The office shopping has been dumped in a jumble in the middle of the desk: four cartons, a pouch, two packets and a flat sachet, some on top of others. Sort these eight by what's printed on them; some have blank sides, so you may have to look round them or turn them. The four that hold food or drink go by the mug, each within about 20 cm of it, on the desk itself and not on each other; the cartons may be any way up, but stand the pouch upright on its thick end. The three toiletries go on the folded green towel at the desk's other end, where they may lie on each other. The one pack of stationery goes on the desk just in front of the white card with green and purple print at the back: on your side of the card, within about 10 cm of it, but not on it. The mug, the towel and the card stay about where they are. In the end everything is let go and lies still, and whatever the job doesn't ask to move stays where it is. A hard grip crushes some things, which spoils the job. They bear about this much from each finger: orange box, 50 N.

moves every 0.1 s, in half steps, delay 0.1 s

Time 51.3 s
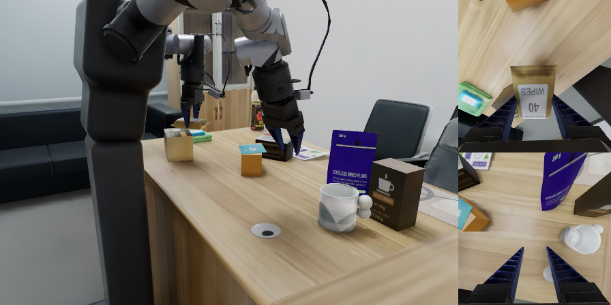C517 R538568475534590527562500421050e490468409 L462571574500600500473500404067e424495621

L481510629500468500490
L481510629500468500490
L481508629500466500490
L481508631502466500490
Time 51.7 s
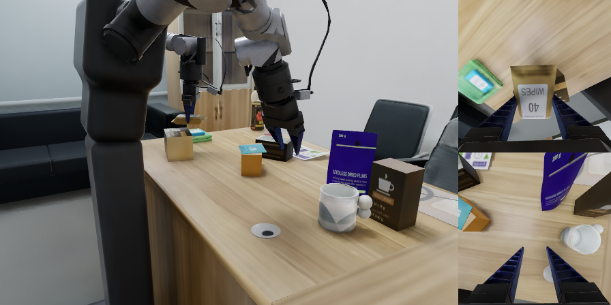C517 R538568475534590527562500421050e490468409 L457573601500600500495500400067e405488627

L481510629502466500490
L481510631500466500490
L481510633500466500490
L481510635502466500490e484512501
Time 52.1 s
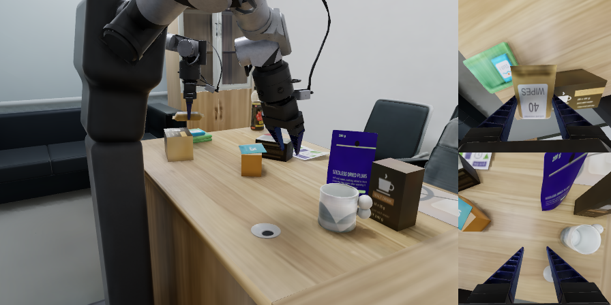C517 R538568475534590527562500421050e490468409 L453575631500600500521500402067e396486628

L481518631500466500490e498526500
L481528627500466500490
L480550613500470500490
L483566599500474500490
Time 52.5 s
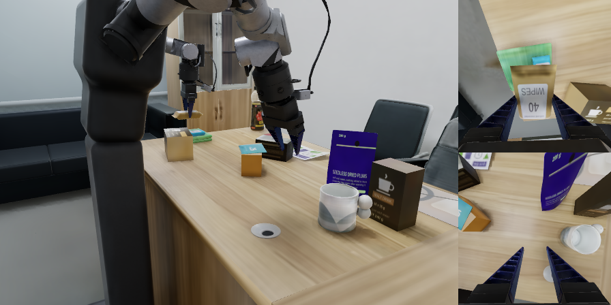C517 R538568475534590527562500421050e490468409 L450581653501600500539500408067e398491628

L486578561500482502490
L492576534500490502490
L495556512
L494536506
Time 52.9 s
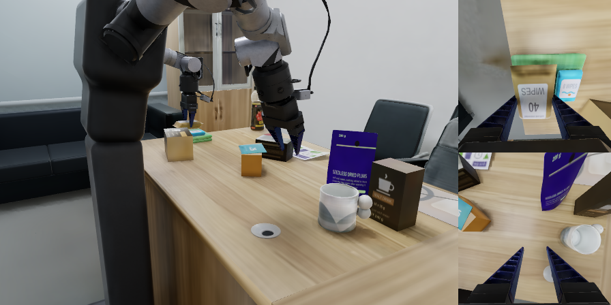C517 R538568475534590527562500421050e490468409 L449595661500600499546499411067e404500626

L496516504
L498508502
L498502504
hold
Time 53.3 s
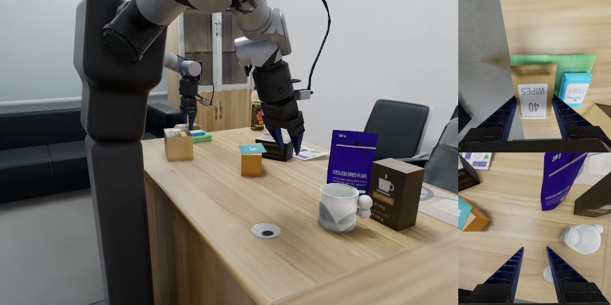C517 R538568475534590527562500421050e490468409 L449597662500600499547500411067e405502626

hold
hold
L500500500502500500518
L500500500500500500518
L500500500500500500513
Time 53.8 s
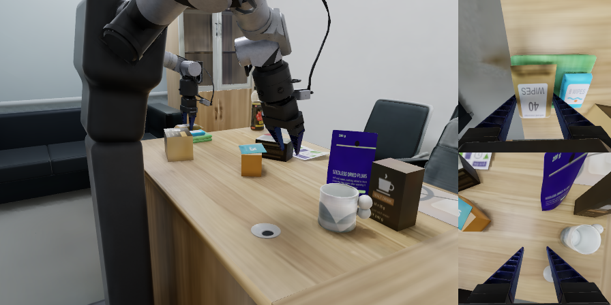C517 R538568475534590527562500421050e490468409 L449597662500600500546500411083e405502626

hold
hold
hold
hold
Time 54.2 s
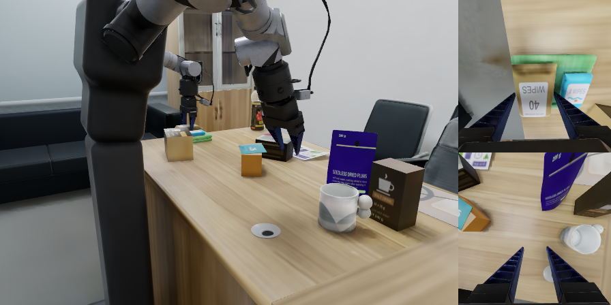C517 R538568475534590527562500421050e490468409 L449597662500600500547500411084e404500626

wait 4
L498476500
L498450500
L515446479500492498500
L533456454498486498500
L550468419496482500500
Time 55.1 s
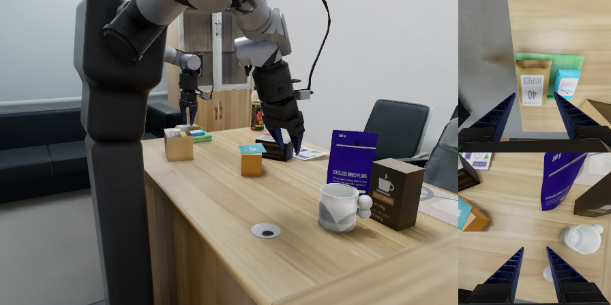C517 R538568475534590527562500421050e490468409 L452587655500600500555500416084e403496627

L563474402496476500500
L568480390496476500500
L568486388496474500500
L566490390494474500500e535524492
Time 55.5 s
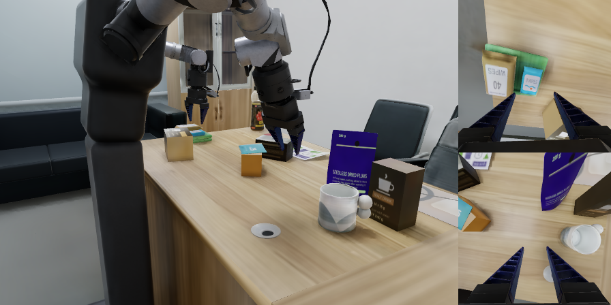C517 R538568475534590527562500421050e490468409 L464584636500600498570498429084e406496626

L563490394496474500500e539530489
L567490392496472500500
L570488388494474500500
L570488388496474500520
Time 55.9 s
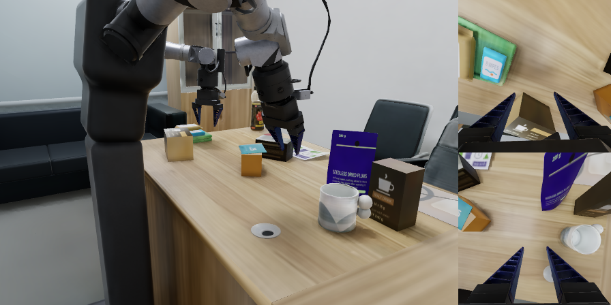C517 R538568475534590527562500421050e490468409 L480582611501600494586496449088e418501623

L566488390496472502520
L568488386496472502510
L568490390496472502500
L565490392496472502500e574524447
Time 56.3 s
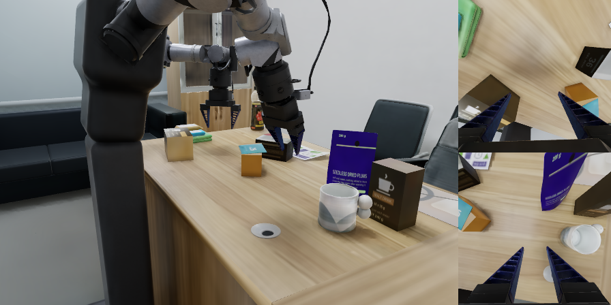C517 R538568475534590527562500421050e490468409 L492580590501600491594496466103e431505616

L565490394496470502500e574520441
L570488388496470502500
L569488392496470504500
L565490394496470504500
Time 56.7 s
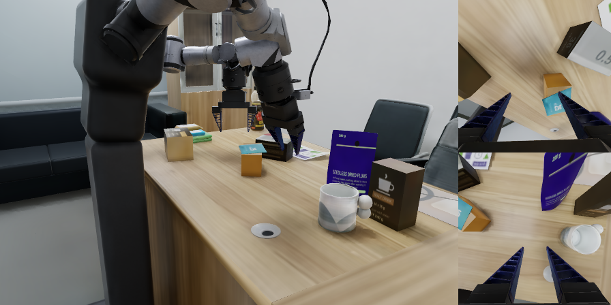C517 R538568475534590527562500421050e490468409 L508578564501599488600498492103e447507601

L565490398498470504500
L552492417498476504500
L540494439498482502500
L522498475500490502500
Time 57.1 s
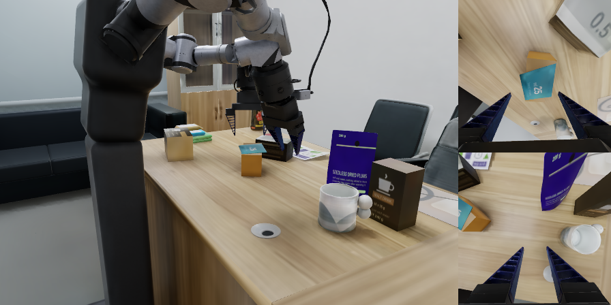C517 R538568475534590527562500421050e490468409 L517576549501599487600500507103e456507589

L507498492
hold
hold
hold
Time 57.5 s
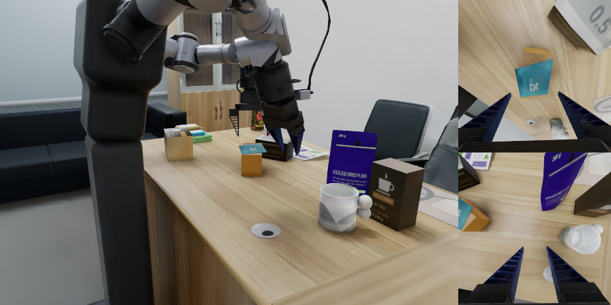C517 R538568475534590527562500421050e490468409 L518577548501599487600500508103e457507586

L498520500
L498540500
L496550500
L498548500
L498536498
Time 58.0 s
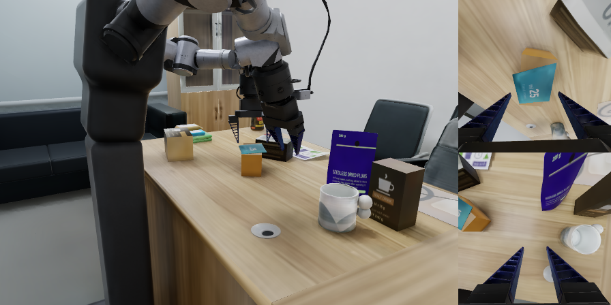C517 R538568475534590527562500421050e490468409 L518585548501599487600500508103e457509585

L498526498
L500512500498500500465
L500504500498500500465
L500502500500498500478
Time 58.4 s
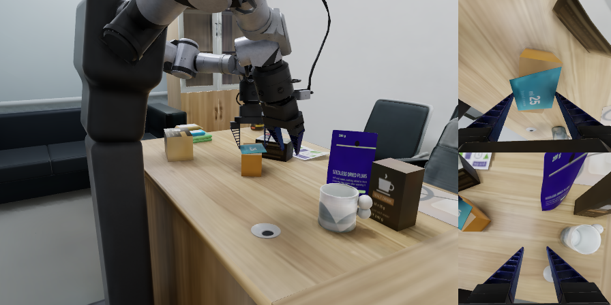C517 R538568475534590527562500421050e490468409 L518588548501599486600500508088e457511584

L500500500500498500481
L500500500500500500481
L500500500500500500481
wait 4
L500476500
L500452500
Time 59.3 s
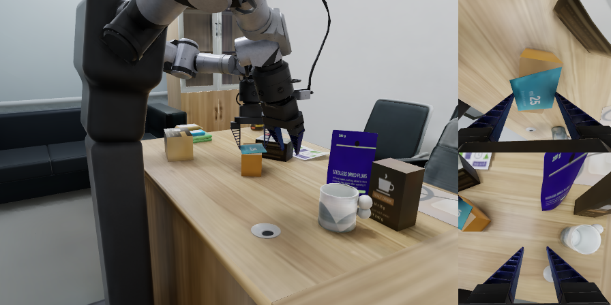C517 R538568475534590527562500421050e490468409 L517587548500599487600501509088e457510584

L504442498
L502444498
L502468500
L502488498
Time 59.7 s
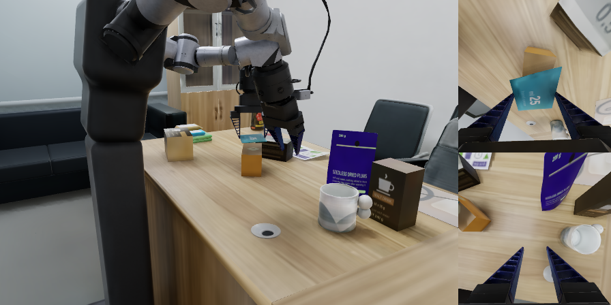C517 R538568475534590527562500421050e490468409 L518577548501599486600500509088e457507586

hold
hold
L482500527500486500490
L466500554502474502490
L448502587504460502490
